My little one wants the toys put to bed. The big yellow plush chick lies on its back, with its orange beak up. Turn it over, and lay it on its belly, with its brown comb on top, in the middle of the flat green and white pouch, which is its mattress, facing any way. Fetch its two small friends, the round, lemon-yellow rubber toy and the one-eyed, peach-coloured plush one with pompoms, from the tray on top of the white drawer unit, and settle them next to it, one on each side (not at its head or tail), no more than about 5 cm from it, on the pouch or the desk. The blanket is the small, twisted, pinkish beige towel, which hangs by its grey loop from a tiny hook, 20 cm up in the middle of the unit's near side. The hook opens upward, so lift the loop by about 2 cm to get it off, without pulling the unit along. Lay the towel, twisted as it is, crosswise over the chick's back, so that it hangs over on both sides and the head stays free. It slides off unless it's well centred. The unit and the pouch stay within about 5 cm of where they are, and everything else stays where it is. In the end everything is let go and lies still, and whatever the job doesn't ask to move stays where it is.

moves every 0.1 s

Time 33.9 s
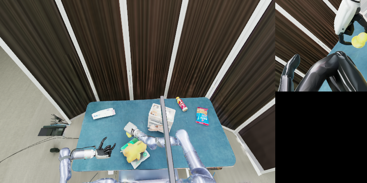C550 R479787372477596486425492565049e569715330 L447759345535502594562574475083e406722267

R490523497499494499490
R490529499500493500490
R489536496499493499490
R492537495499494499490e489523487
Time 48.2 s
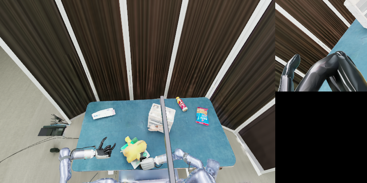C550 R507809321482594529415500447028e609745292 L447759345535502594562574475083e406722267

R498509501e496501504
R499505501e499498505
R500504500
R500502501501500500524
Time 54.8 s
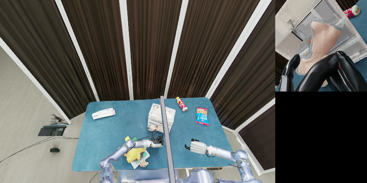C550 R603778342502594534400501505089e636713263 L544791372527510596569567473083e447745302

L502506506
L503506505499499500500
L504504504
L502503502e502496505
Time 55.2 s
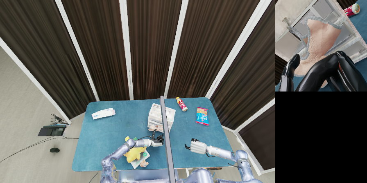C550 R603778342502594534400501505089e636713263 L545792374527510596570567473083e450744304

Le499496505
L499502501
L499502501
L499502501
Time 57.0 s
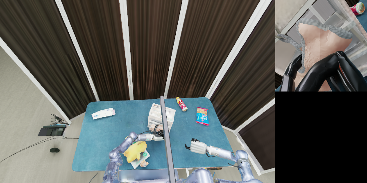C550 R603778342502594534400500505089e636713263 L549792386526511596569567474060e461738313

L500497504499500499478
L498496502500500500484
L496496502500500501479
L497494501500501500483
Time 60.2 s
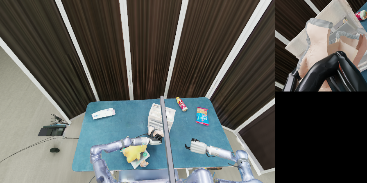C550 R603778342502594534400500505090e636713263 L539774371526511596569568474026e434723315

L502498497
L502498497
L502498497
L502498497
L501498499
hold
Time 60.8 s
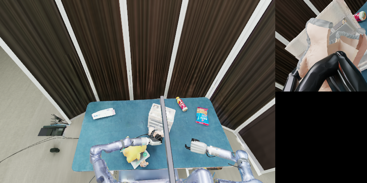C550 R603778342502594534400500505090e636713263 L540773370526511596569568474025e434723315

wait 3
L501499499498498499490
L501498499497497498490
L503495497494495496490
L504493497491492495490
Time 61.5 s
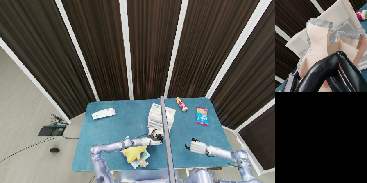C550 R603778342502594534400500505090e636713263 L540772370521515596573563474025e434722315

L504491496490491494490
L502491496489490493490
L500492496488489493490
L498493496488489494490
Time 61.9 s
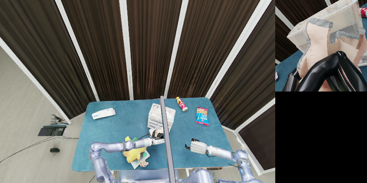C550 R603778342502594534400500505090e636713263 L540768368508532594584549477025e435717318

L494494495489488494490
L491495495488488493490
L488497495488489493490
L484497496488488493490
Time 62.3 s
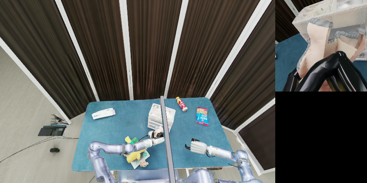C550 R603778342502594534400500505090e636713263 L537766366496548588592536484025e433715318

L480498495488488493490e489496495
L478500494488488493490e487497493
L474502495489489494490
L472503493487489494490
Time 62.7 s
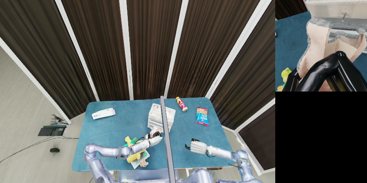C550 R603778342502594534400500505090e636713263 L527766363489564576597524494025e427715314

L468504494488488494490
L466505493488488493490
L465507493488488493490
L465507492489489494490
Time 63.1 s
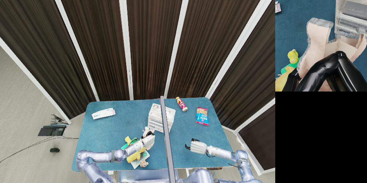C550 R603778342502594534400500505090e636713263 L513768360484577561599514508025e418716305

L477506494493493496490
L478506495493493496490
L472508492490491494490
L476507494492493496490
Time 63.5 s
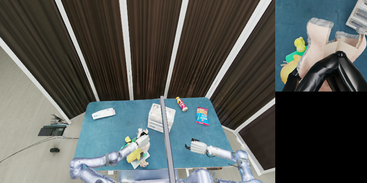C550 R603778342502594534400500505090e636713263 L503771357483585550598508518025e411717295

L476507494492493496490
L472508491490491494490
L478508494493493496490
L480508493492493495490
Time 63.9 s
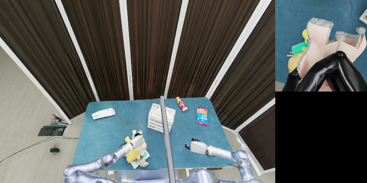C550 R603778342502594534400500505090e636713263 L493774354485592537596504528024e407716285

L476509491489490494490
L481507495493493497490
L486506494494494496490
L485508492491492494490
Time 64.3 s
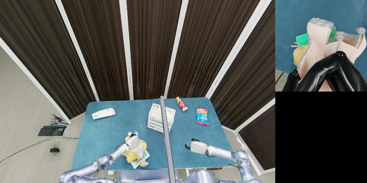C550 R603778342502594534400500505090e636713263 L486777350489596525592501538024e404715278

L485507495492492496490e496493494
L489506495493493497490e497492498
L490506495494494498490
L493506494494494496490
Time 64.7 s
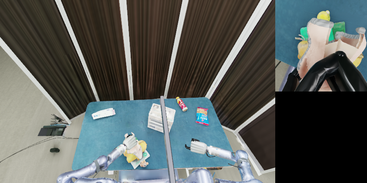C550 R603778342502594534400500505090e636713263 L482779348493599513588500548024e403712276

L494505496495495497490
L496504496495496497490e499494502
L496504496494495497490
L495504497495496499490
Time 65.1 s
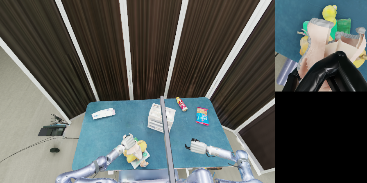C550 R603778342502594534400500505090e636713263 L479781347497600505584500555024e403711276

L498503497496497498490
L499503497497497498490
L499503497497497498490
L500502498498498499490
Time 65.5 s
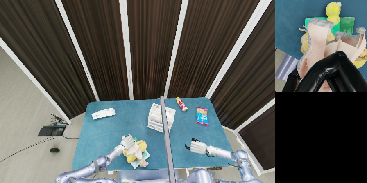C550 R603778342502594534400500505090e636713263 L479782346499600501581500558024e402710276

hold
hold
hold
hold
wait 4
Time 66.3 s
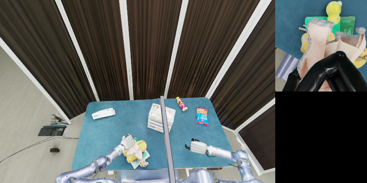C550 R603778342502594534400500505090e636713263 L479782345500600500581500558024e402711276

L499502499
L498505498500501500490
L496511496500502500490
L491517496500502501490
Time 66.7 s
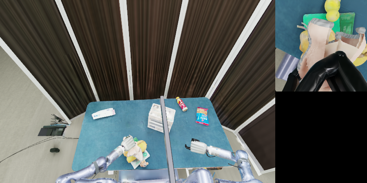C550 R603778342502594534400500505090e636713263 L480784344501600500583499556024e403712273

L490519497500502501490
L492519498
L493516499500501501490
L494514501
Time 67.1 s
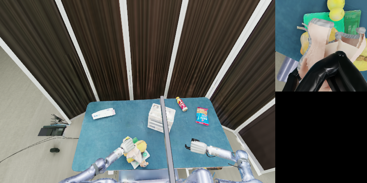C550 R603778342502594534400500505090e636713263 L479790342501600500585499553024e404717269

L494512502500499501514
L494510501500499501508
L494507501500499502517
L494504502500499502516
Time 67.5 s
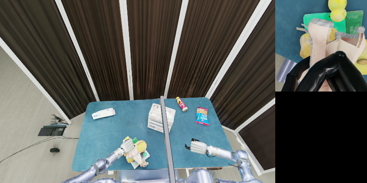C550 R603778342502594534400500505090e636713263 L478792342501600500584499554033e404719268

L495503501500499501523
L496503501500500501519
L496503501500500501510
L495503502
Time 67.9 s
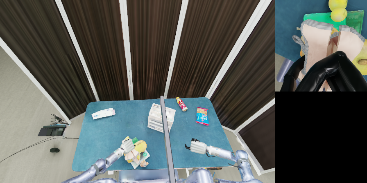C550 R603778342502594534400500505090e636713263 L478793342501600500584499554050e404719268

L496502502
L498501501
L499500501500500500513
L499500501500500500513
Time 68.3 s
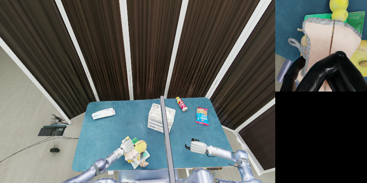C550 R603778342502594534400500505090e636713263 L478793342500600500584500554058e404719268

L499500500500500500507
hold
hold
hold
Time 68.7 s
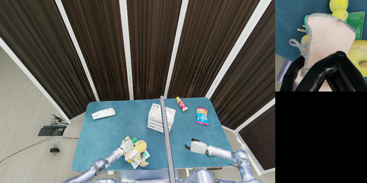C550 R603778342502594534400500505090e636713263 L477793342500600500584500553060e404719268

hold
hold
L500500500500500500507
L500501500500500500507
L500501500500500500505
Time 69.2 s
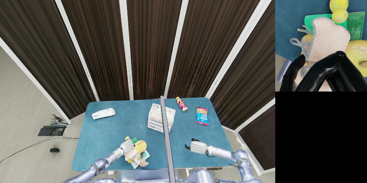C550 R603778342502594534400500505090e636713263 L477793342500600500585500553063e404719268

hold
hold
hold
L500497500
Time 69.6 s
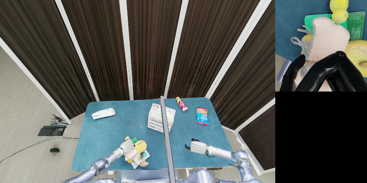C550 R603778342502594534400500505090e636713263 L477793342500600500584500554063e404719268

L500494500
L501485500
L505477499
L505473499
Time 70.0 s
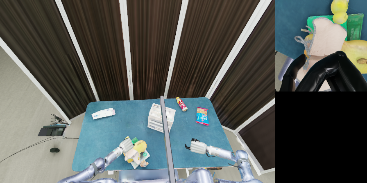C550 R603778342502594534400500505090e636713263 L476788343500600500584500554064e403713270

L504472499
L504477499
L504483499e497482508
L504490498e499489507
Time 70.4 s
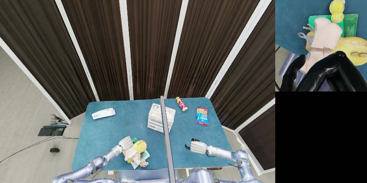C550 R603778342502594534400500505090e636713263 L476780343500600500584500555064e401705272

L503496499
L504498497
L504498497
L504498498
L505498498
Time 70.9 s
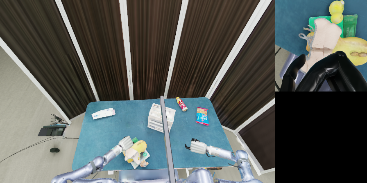C550 R603778342502594534400500505090e636713263 L476780343500600501584500554064e401705273

L504499498
L502499498
hold
hold
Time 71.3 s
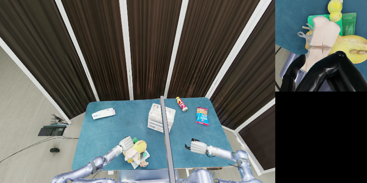C550 R603778342502594534400500505090e636713263 L477779343500600500584500553064e401704273

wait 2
L494496502500501500500
L488493504500503500500
L476489507500504501507
L466487509500504501507
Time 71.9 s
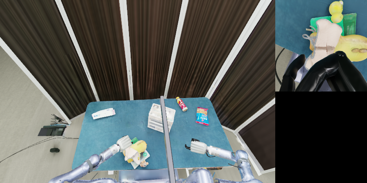C550 R603778342502594534400500505090e636713263 L474776343501600500587499549066e400700270

L469489508500503501500
L468491506500502501511
L465491505500502500511
L461491506500501501507
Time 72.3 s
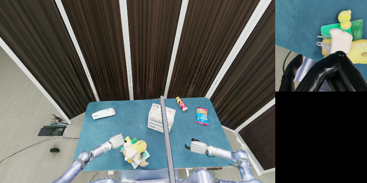C550 R603778342502594534400500505090e636713263 L460771345500600500590500544075e400696262

L474494504
L473495503500499500511e501504489
L465495502500499500511e501506487
L459496504501499501506
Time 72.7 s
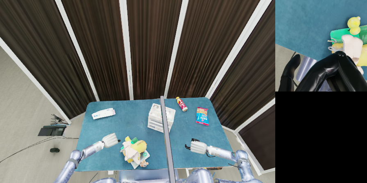C550 R603778342502594534400500505090e636713263 L448768345500600500590500544084e400696259

L473496502
L477496502500499500508
L477497502500499500508
L476497502500498501505
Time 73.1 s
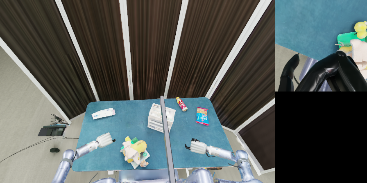C550 R603778342502594534400500505090e636713263 L439767345500600500590500544089e400697258

L481497501
L483498502e500507498
L485499502e500508498
L488499502
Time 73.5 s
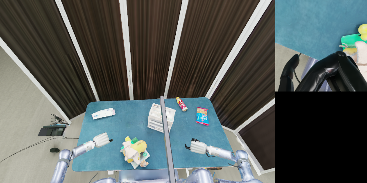C550 R603778342502594534400500505090e636713263 L435766345500600500590500544089e400698257

L489499501
L489499502
L488499502
L489499502
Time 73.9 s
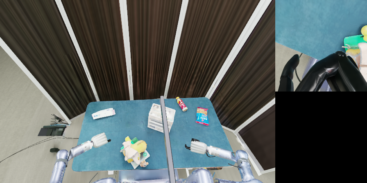C550 R603778342502594534400500505090e636713263 L431766345500600499590501544089e400698257

L493499502
L496499502
L496499502
L496499502
L496500502
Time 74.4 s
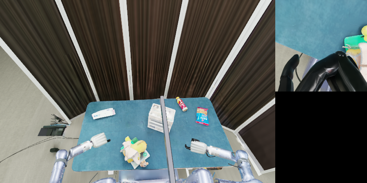C550 R603778342502594534400500505090e636713263 L430765345500600500590500544089e400698257

L496500502
L498500502
hold
hold
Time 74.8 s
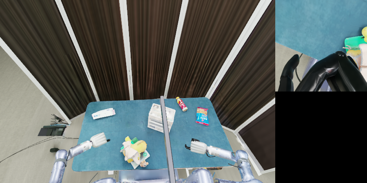C550 R603778342502594534400500505090e636713263 L430765345500600500589500545089e400698258

hold
hold
hold
hold
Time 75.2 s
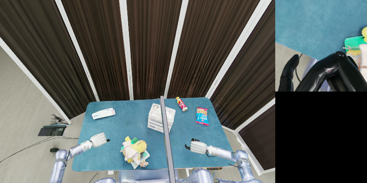C550 R603778342502594534400500505090e636713263 L430765346500600500589500545089e400698258

hold
hold
hold
hold
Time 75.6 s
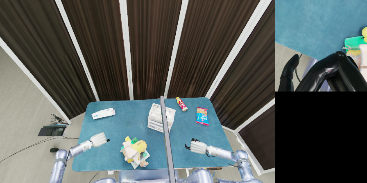C550 R603778342502594534400500505090e636713263 L430765346500600500589500545089e400698258

hold
hold
hold
hold
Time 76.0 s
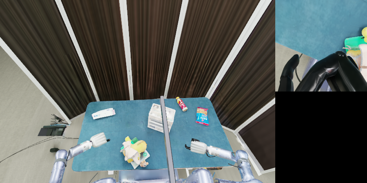C550 R603778342502594534400500505090e636713263 L430765346500600500589500545089e400698258

done
